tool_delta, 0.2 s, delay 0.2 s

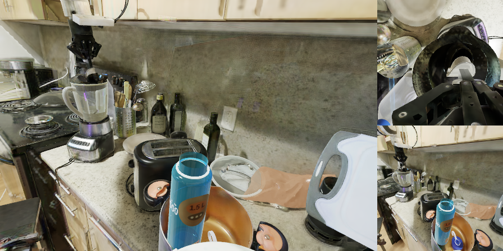R -395 103 777, 8 99 8, -53 11 -84, 0. Camera 658, 4 39 92, 100 -9 0

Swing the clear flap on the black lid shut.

R513502516504497499500
